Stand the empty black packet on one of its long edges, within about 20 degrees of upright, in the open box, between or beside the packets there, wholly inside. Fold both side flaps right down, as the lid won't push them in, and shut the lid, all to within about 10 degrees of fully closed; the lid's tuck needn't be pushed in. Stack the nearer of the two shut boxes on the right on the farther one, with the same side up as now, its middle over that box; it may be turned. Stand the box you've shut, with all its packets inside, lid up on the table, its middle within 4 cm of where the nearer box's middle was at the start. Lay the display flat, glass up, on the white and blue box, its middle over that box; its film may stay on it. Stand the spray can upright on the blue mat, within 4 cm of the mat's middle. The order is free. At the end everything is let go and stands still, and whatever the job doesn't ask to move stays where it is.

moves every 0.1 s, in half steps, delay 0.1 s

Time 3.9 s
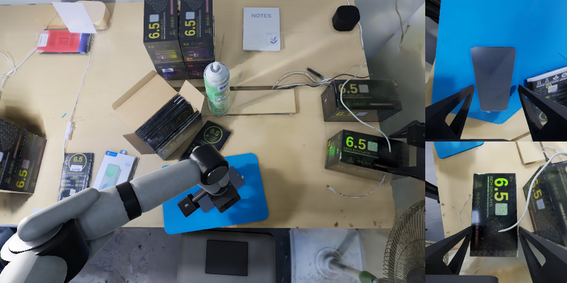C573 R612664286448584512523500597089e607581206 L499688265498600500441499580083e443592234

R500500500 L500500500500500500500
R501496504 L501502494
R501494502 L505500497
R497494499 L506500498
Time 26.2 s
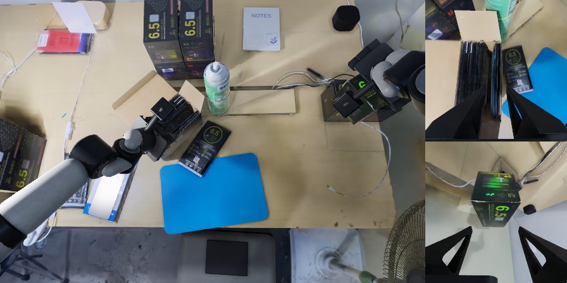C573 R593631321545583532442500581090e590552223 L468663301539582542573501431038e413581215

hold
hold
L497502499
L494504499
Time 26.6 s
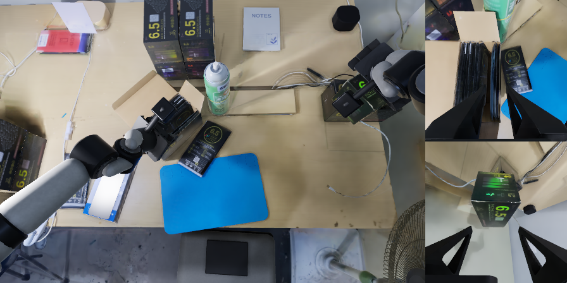C573 R593631321545583532442500581090e590552223 L468663301540582542572500431038e413581215

L497508502
L501510504500502500500
L506514506
L513514506
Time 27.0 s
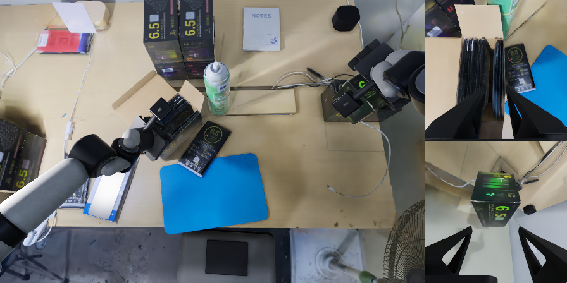C573 R593631321545583532442500581090e590552223 L467664301539582542572501431038e414581216

L516516506
L513516508
L513516508
L514516507
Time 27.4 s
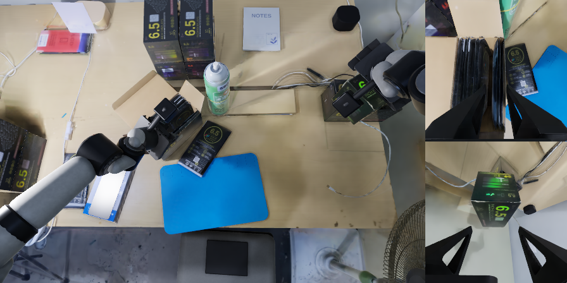C573 R593631321545583532442500581090e590552223 L468668303539582541572501431038e415584217

L515516509
L515514509
L515512509
L514510507
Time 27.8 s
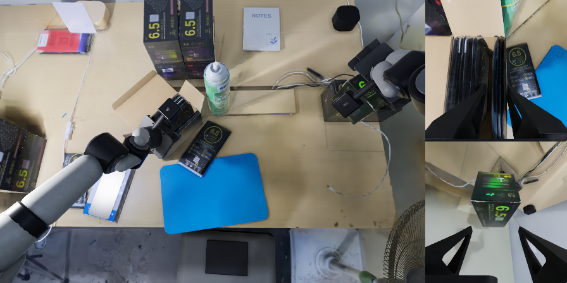C573 R593631321545583532442500581090e590552223 L470671304538583541572501431038e417587218

L512508504
L511506505
L508502504501500497462
L507500503501500497462
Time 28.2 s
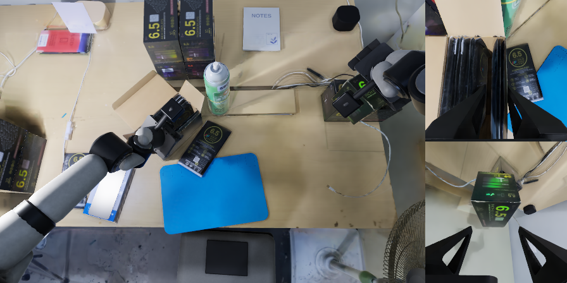C573 R593631321545583532442500581090e590552223 L471673305539583541572501431030e419588219

L504500502501500497477
L502500503502500499481
L502498503502500499481
L501498502500500500481
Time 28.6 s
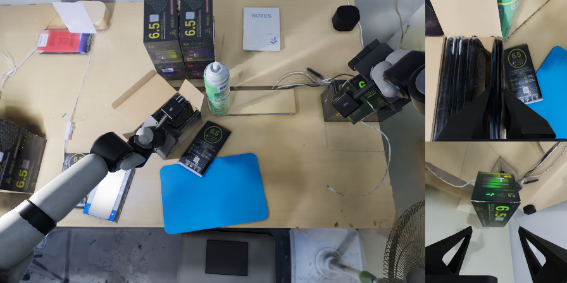C573 R593631321545583532442500581090e590552223 L471673305539582541572500430019e419588219

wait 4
L498490504
L494478506
L496462505
L497448507
L508446497
L518452488
L532472465503498498490
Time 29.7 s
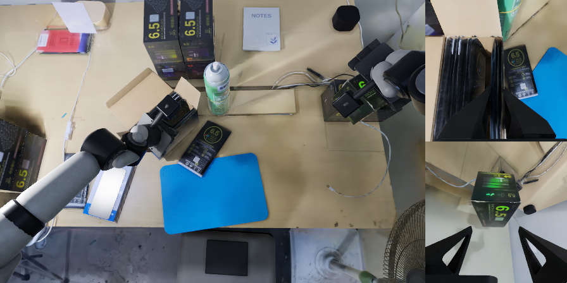C573 R593631321545583532442500581090e590552223 L470667304539583540572499431020e417585218

L540486447
L560490431500496500490
L575490424500494500490
L595486430502494499490
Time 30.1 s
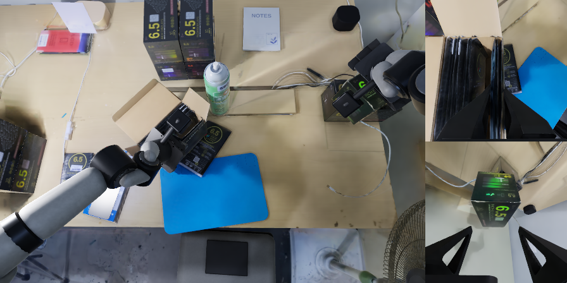C573 R593631321545583532442500581090e590552223 L478666292537583542575500434020e415586215

L608486436503494498490
L617486444502496496490e578708422
L623486447501496494490e635750389
L627494445499492496490e665712398
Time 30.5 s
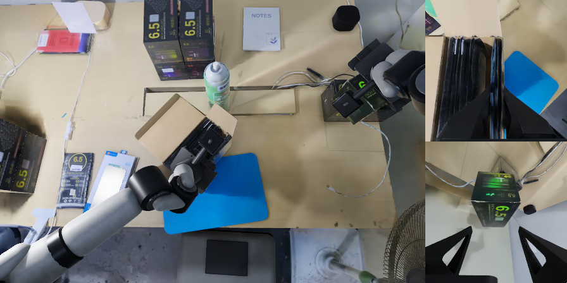C573 R593631321545583532442500581090e590552223 L496664282534583545577503436020e423604210

L642498435494494492490e670642424
L645486455498500489490
L633466487506502491490
L618472494506504498490
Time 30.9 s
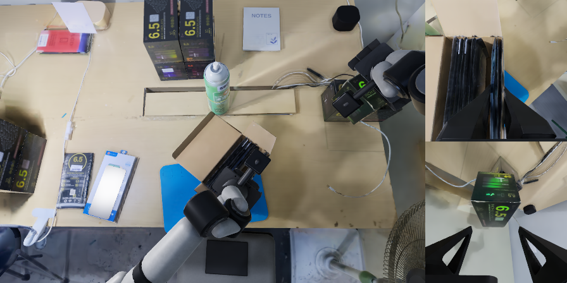C573 R593631321545583532442500581090e590552223 L522667271535584542578499437020e451631196

L618480489503508498490
L622480489502512496490
L619476495505512497490e588494516
L621472502507514496490e586486522
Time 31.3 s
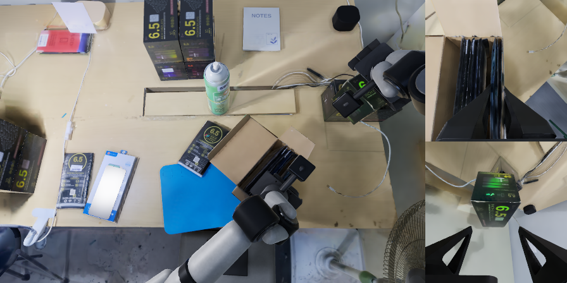C573 R593631321545583532442500581090e590552223 L544668267536584539574500433020e469632199

L627470500504518492490
L624474499506518494490
L618472508507518496490e579468529
L608476510507516496490e575470520
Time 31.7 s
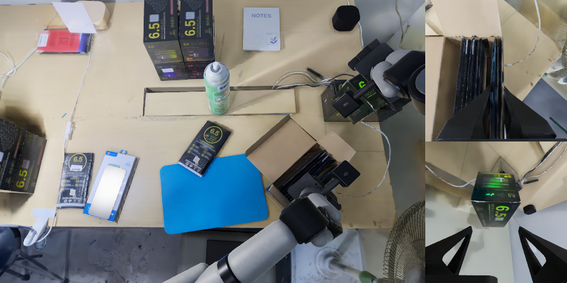C573 R593631321545583532442500581090e590552223 L567669265541584535565500424020e483629204

L601484505504512492490
L580492502504508495490
L560496504504506495490
L539490508506504494490
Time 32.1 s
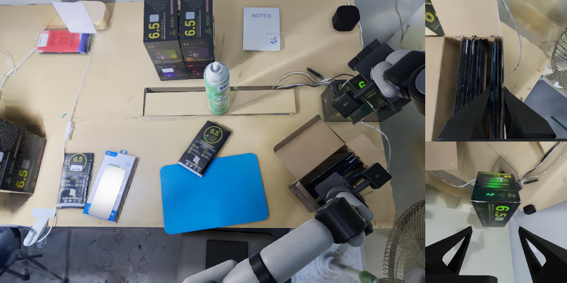C573 R593631321545583532442500581090e590552223 L582671265544584532559499420020e495624207

L526490507504502495490e519496492
L513494506e514500488
L512494504
L507496503
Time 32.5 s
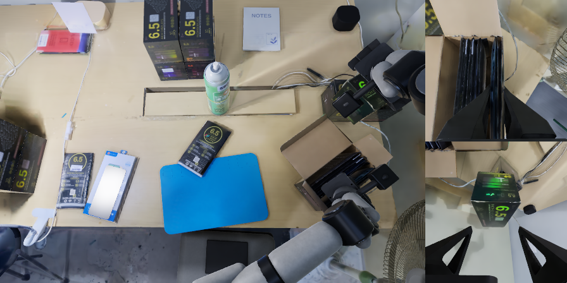C573 R593631321545583532442500581090e590552223 L586672265545583533558500419020e498623206

L506496506
L505496504
L505496504
L504496502
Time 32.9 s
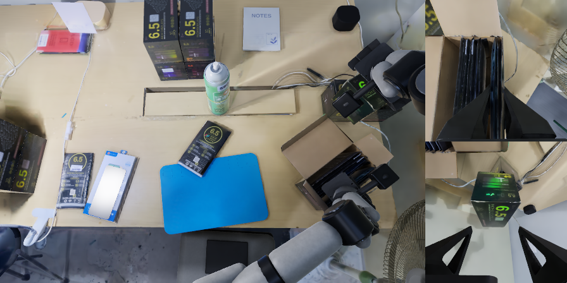C573 R593631321545583532442500581090e590552223 L587672265546583533558500419020e498623206

L504494502
L502494503
L502494503
L503496501
hold
L503498501500500500515
L503498501500500500515
L503496501502500499514
hold
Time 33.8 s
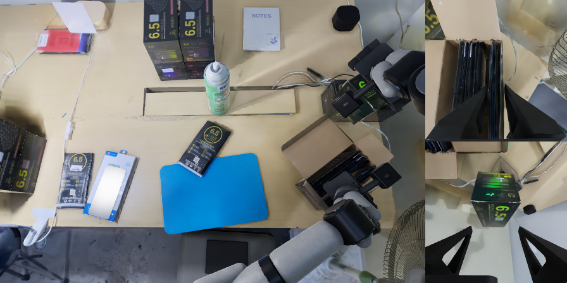C573 R593631321545583532442500581090e590552223 L588671266547582533558500419032e498622206

L496504498
L494504499
L494504499
L497504499498500501508
L498502501500500500508
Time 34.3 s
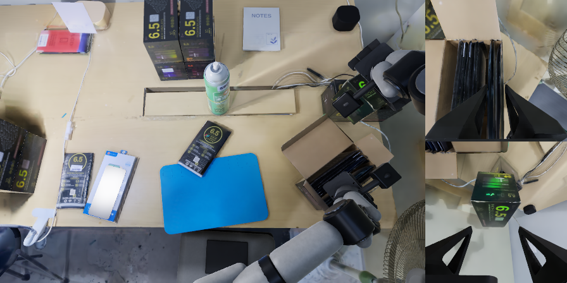C573 R593631321545583532442500581090e590552223 L588672266547582533558500419034e498622206

L500500500500500500505
hold
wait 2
L500500500500500500509
L500500500500500500509
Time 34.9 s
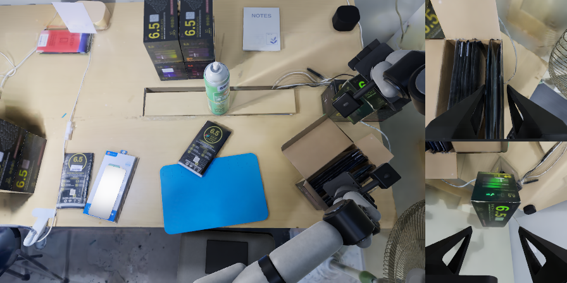C573 R593631321545583532442500581090e590552223 L587672266547582533558500419042e498622206

L500498500500500500505
hold
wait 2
L500500500500500500509
L500500500500500500509
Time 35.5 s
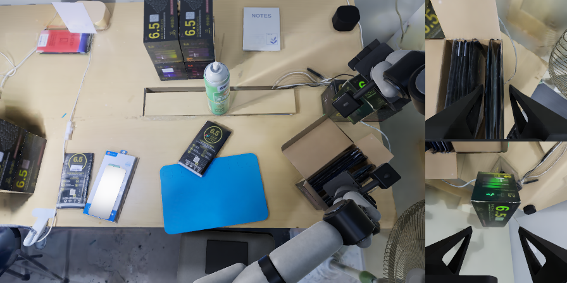C573 R593631321545583532442500581090e590552223 L587672266547582533558500419050e498622206

L500500500500500500505
hold
hold
hold
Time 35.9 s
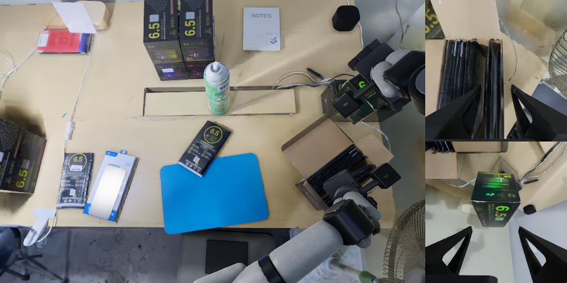C573 R593631321545583532442500581090e590552223 L587672266547582533558500419056e498623206

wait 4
L491484494
L482470488
L482460483
L481462479501502497500
L471450474506510491500
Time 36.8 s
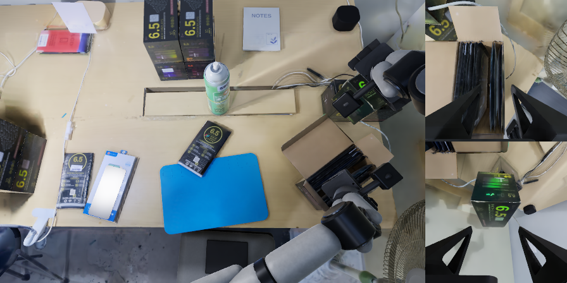C573 R593631321545583532442500581090e590552223 L584665265547581534558501419056e494625205

L464440467509518485500
L446442473509522485500
L433448482510520486500
L410472505506512494509e402510505
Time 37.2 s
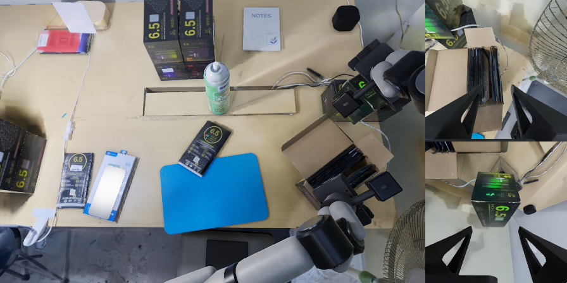C573 R593631321545583532442500581090e590552223 L575652260559573534550500413056e481629204

L395494522500504500509
L377508543500496507513
L378508544498496508509
R491504461491498511489 L382510542496496505513
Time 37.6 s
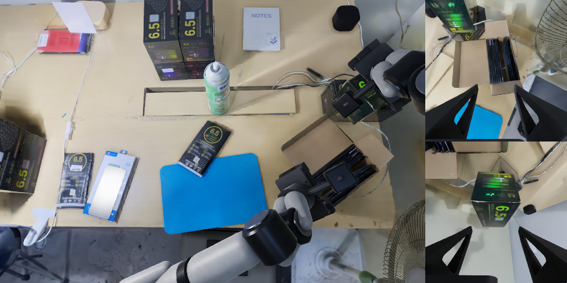C573 R593631321545583532442500581090e591552222 L554649265560573534548501412069e462629205

R482510418484498523489 L382510542496496505509
R485512397480500525482 L386516537496492508513
R489502404482500524489 L390518537498488508509
R483502406483498525483 L396530531497482509507
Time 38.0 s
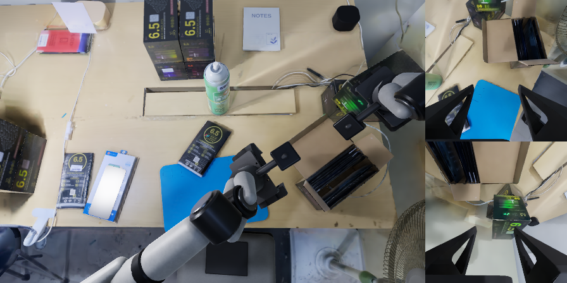C573 R590635304531592522442501581069e597549215 L529652275553577536553502416085e447626204

R480504405483498525489 L399544526496476512500
R482506404483500525483 L406560517496470515500
R482506407483500525490 L406566517495464518500e503518465
R479506406482498527483 L410572516496462519500
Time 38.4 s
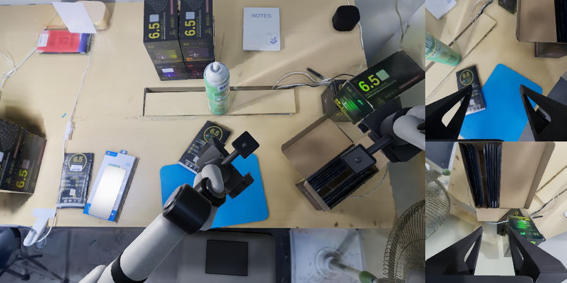C573 R586637284514599508442501581046e602544204 L509659282539581544568507427089e442627199

R478506405482498527489 L418574514495462518500
R488500446491500515495 L442566510495474511500
R498496487 L453558512497482507500
R496494508 L467548515501490504500
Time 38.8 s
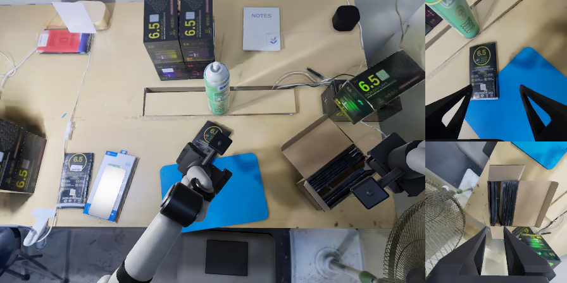C573 R584639268501600497442503581031e605542196 L494673284520586547581513443089e445631194

R494492509 L477542515
R493494507 L482542512
R493494507 L480542513
R496494505 L490528507e491496504
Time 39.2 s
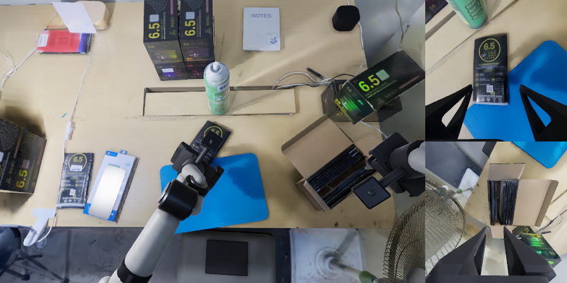C573 R584639269501600498442502581031e605541196 L489681288517586549583515446089e445631193

R498496504 L497512502e492496503
hold
L501500504
hold
